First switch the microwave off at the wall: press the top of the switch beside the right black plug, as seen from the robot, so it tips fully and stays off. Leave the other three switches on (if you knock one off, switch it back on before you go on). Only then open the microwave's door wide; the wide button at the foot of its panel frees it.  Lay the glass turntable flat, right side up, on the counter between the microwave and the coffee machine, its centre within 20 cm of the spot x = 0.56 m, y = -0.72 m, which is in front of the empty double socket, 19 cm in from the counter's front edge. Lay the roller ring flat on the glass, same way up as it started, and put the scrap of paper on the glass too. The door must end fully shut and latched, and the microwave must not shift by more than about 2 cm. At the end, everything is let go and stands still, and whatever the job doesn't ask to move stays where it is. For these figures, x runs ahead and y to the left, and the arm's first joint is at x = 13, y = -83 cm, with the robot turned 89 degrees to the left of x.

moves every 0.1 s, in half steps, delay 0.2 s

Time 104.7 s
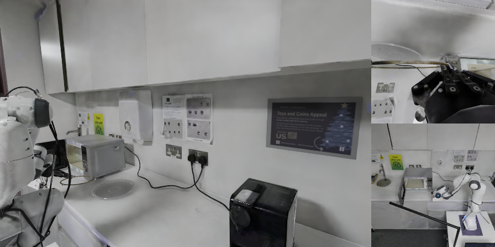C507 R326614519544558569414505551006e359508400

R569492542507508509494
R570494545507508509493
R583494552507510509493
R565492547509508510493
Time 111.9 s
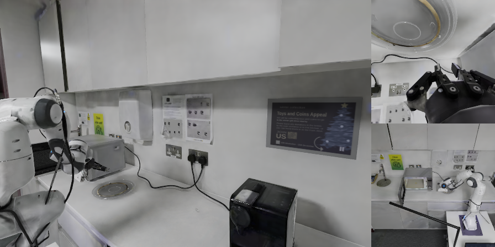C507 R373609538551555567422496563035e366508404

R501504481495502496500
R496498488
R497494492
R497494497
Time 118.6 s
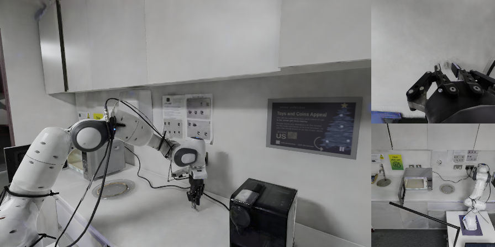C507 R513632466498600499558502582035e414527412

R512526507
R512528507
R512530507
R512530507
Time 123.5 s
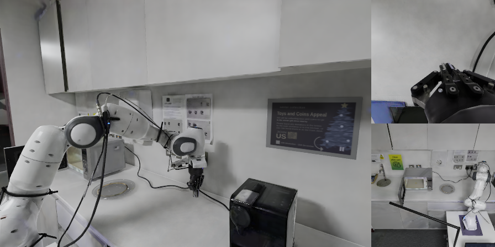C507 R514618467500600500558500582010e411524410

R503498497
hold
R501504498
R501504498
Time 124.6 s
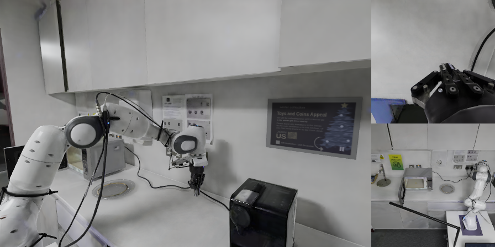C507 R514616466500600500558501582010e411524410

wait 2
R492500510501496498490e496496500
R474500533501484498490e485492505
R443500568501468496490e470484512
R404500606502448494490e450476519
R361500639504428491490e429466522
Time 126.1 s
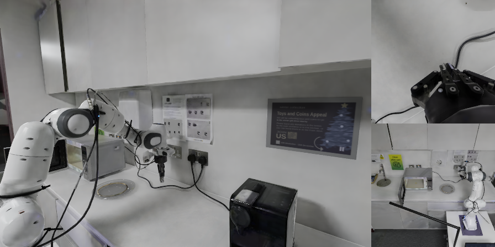C507 R462619512503600505471496596010e390517417

R298500528509416488490e425466451
R311500505509420488490e435468442
R330500489509420488490e445472438
R325502485511416487490e448474436
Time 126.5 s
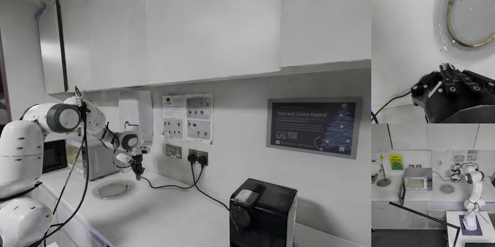C507 R424620524503600509426496567010e379513415

R329504480511422489490e454476437
R359500475510436491490e463480442
R409496475509456493490e474484451
R459494479509474495490e487490463
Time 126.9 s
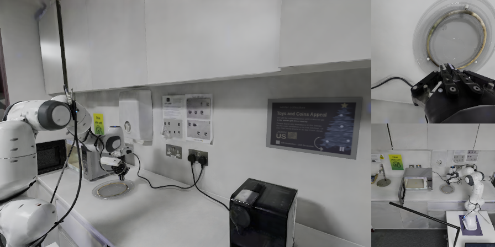C507 R397622524502599513405498531010e372510409

R491492486506488496490
R504492491506496496490
R507492494505498498490
R506494496505500498490
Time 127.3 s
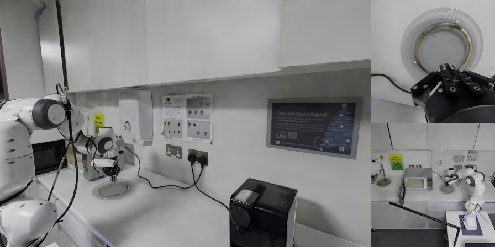C507 R388622522502599514401499517010e369509406

R504494495507500498490
R504494495
R502494494
R500496496
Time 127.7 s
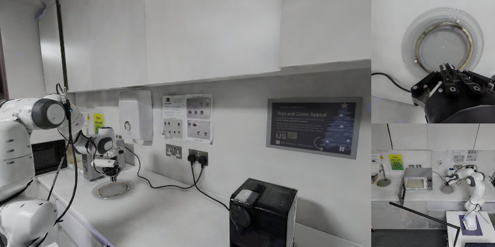C507 R389622522502599516401500516010e369509405

hold
hold
hold
hold
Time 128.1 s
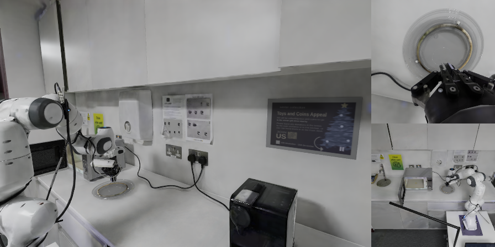C507 R389621521503598518401500516010e369508403

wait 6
R501518503
R501532503
R501546503
R500554500
R500556500
R500556500
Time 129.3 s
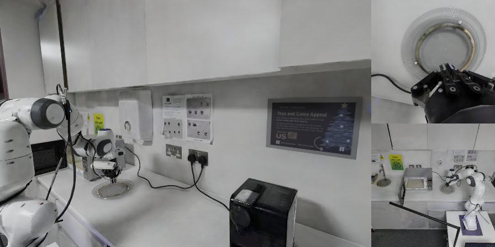C507 R389625521503598518401500516010e369509405

R500538500
R499522502
R499506502500500500514
R499500502500500500510
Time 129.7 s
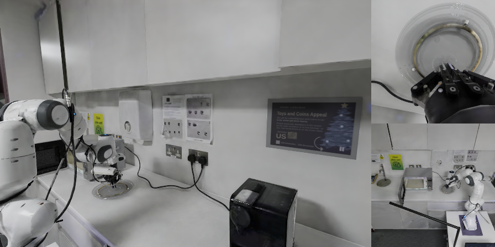C507 R389633521503598517401500516010e370510409

R500498500500500500510
hold
hold
hold
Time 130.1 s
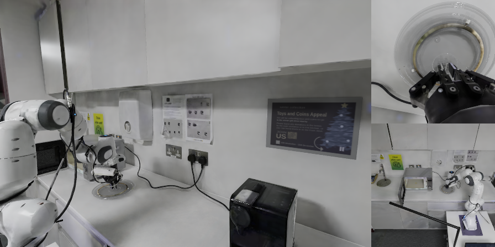C507 R389633521503598517401500516019e370510410

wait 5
R497456490
R495416479
R492408450498500499494
R486414421497500501494
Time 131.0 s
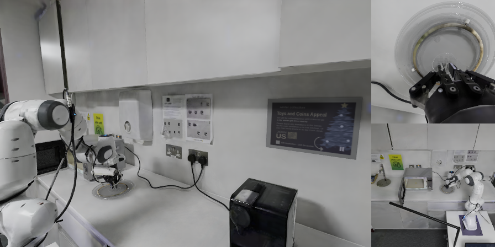C507 R389632521503598518401500516019e370510408

R483434401
R481456385496500500496
R479468378
R479470378
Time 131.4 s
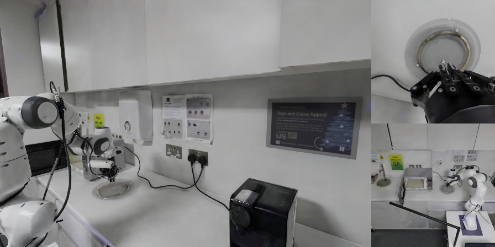C507 R388620515503598518401500516013e368507396

R479468378497500501495
R479466378499500502495
R479468384499500502495
R483476407
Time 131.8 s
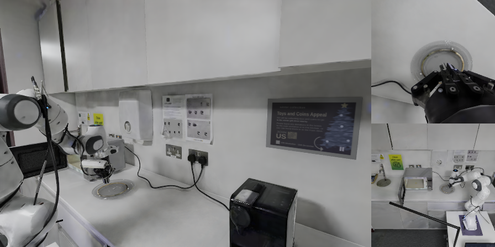C507 R386615500504598517401501516007e365506381

R483480418
R485484430
R486488437497500503490
R488490444
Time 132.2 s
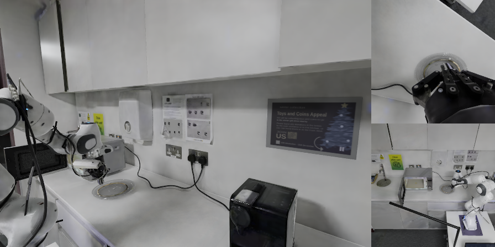C507 R384611489504598518401501517004e362508366

R487490450
R489492457
R489494461
R491494464
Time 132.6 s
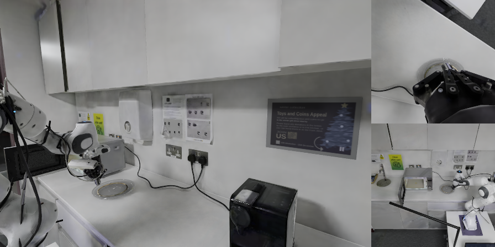C507 R383609483504598518401501517000e360511359

R490496466
R489496468
R491498473
R492498477
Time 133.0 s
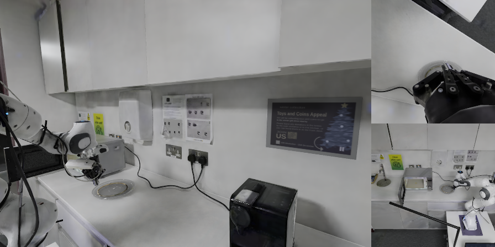C507 R383608480504598518401501517000e359512355

R492500482
R493502484
R493502486
R493502486
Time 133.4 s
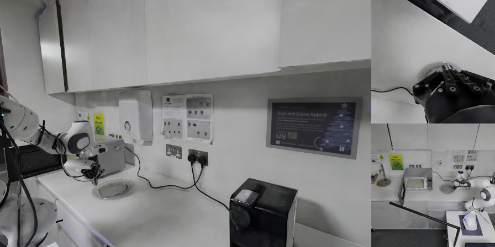C507 R382608478505598518401501517000e359513352

R494502489
R494500493
R494500498
hold
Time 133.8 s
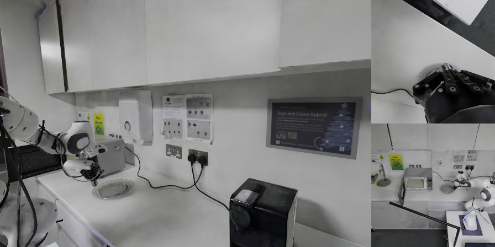C507 R382608477504599517401501517000e359513352

hold
hold
R500498506501498498500e503498503
R495492519500492494500e509494514
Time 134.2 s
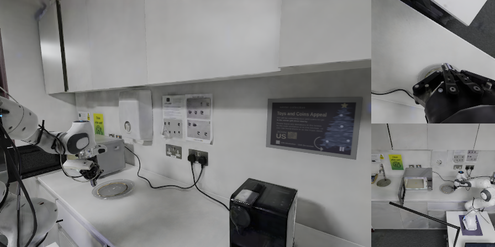C507 R381608476503599517401500516000e359514351

R488484542501484487500e520486531
R478472571500474478500e529476557
R469462606501464470500e536466587
R451456642502456462500e540458621
R427454673504450457500e536456654
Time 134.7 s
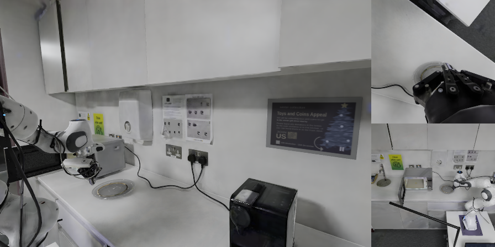C507 R378605480506598518400505507000e361513353

R395456701508444452500e526458680
R355462720513438449500e507468701
R387480673512456464500e496478664
R355486677515454463500e476490669
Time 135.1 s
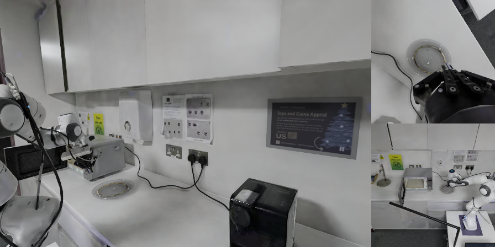C507 R366597499520595525406526479000e366509367

R316484683522446461500e455504674
R346486650521458469500e460508639
R292492652523450468500e438520647
R244496648528440466500e414534653
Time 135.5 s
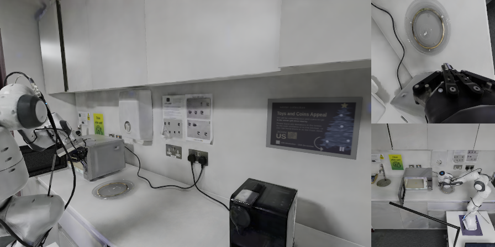C507 R345593520530588538422545457000e365506386

R291500620525452474500e426532621
R238510609529446475500e405546626
R316514580521464485500e425538591
R258514574529452481500e401554592
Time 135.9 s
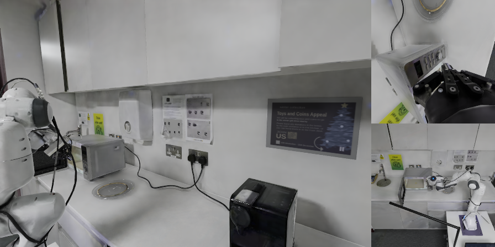C507 R314591535530578555444561444000e357509402

R201520554536442480500e379570590
R253520542529452486500e399560572
R217534515531448486500e381576567
R201540494534444485500e372586557
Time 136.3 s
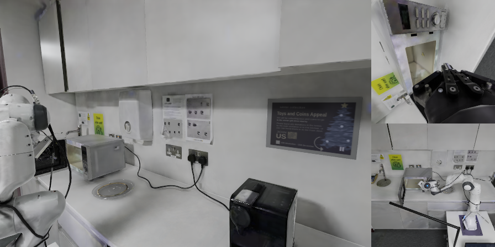C507 R281591541522567571467574441000e345514412

R266532498529456492500e399572544
R249542472528454494500e392582535
R248546452528452494500e392588524
R242546435530448495500e391592515
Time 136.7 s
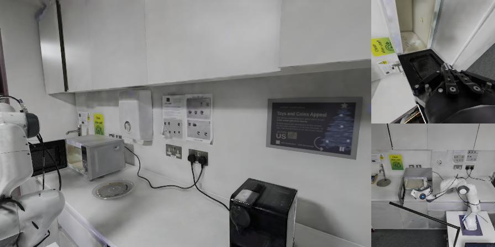C507 R244594537507555583489583446000e330523418

R305542449522462500500e416574512
R329542450517466500500e424572509
R363536461514472501500e439562508
R391528472513476505500e452552507
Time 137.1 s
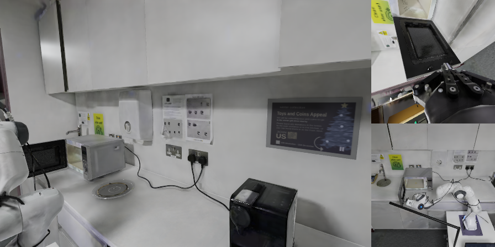C507 R213598526491545589505589455000e318531418

R420526484509484506500e465542508
R448524495504490506500
R464522503502492507500
R473520504502494507500
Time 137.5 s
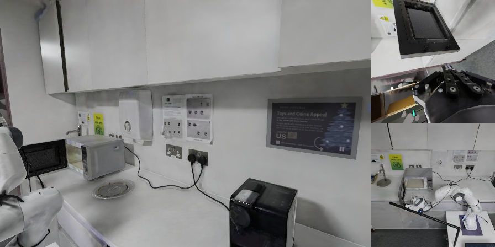C507 R201600521484540590510591461000e313536418

R475520503502494507500
R474522500500494506500
R478522502500494504500
R484516502
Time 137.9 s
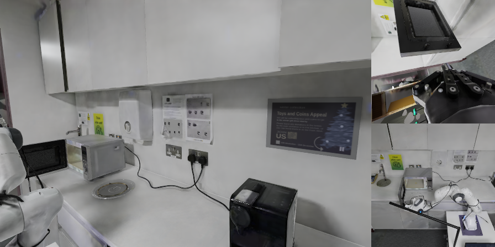C507 R200600522483540590509592462000e312537418

R490508503
hold
R500496500
R503494499
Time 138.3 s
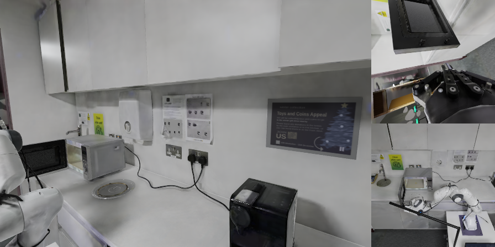C507 R197603522481539590509592462000e311539419

R504498500
R504500500
R505500498
R505500498
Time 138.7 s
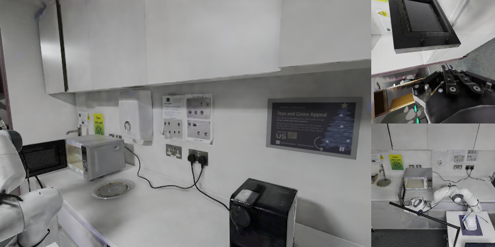C507 R197603522480539590508592462000e311539419

R505500498
R505500498
R505500498
R503500497
R503500497
R496500526
R489500554498498499500
R487500555
R478502573
R467508584499496497500
R465510566
R460512574
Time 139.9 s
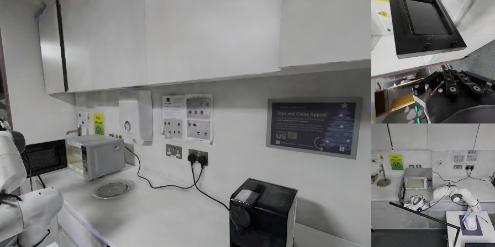C507 R198601530479538590508592462000e311542423

R457512582
R459510566
R470512566497496501500
R481512564
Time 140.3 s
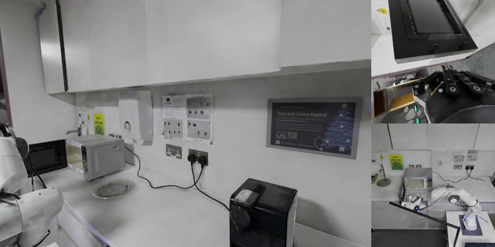C507 R195601540479538590509592463000e309549428

R502510548
R522508532
R541508505498502499500
R555506485499508497500
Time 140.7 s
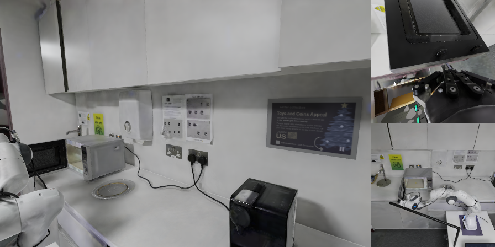C507 R195602548477538590509592463000e308556432

R577504468499514497500
R593500455498520499500
R611496453499524497500
R624496452501526498500
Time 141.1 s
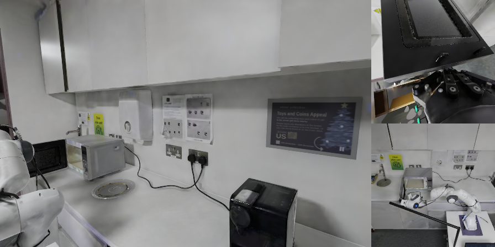C507 R200603547478539590508592462000e310551431

R620496457501526496500
R625496461503526497500
R630496465503526497500
R628494469505526498500
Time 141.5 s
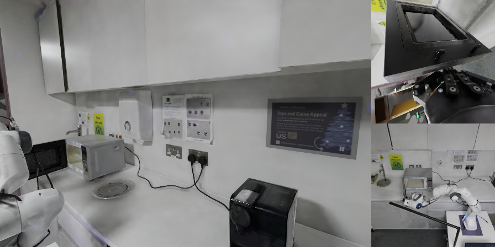C507 R211603542485539591505592461000e315540426

R631494474505526498500
R634494477508528497500
R630494482510526497500
R631494489512526496500
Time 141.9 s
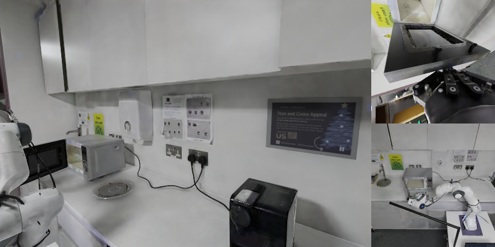C507 R225603537493539592502592461000e320531421

R630494493514526497500
R626494496513526499500
R624494502513528499500
R624492508514528497500
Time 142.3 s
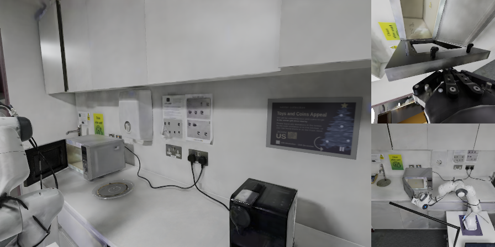C507 R240603535502535594499594465000e325525417

R617492509514526497500
R610490509514526497500
R608488510514526497500
R601486510514524497500
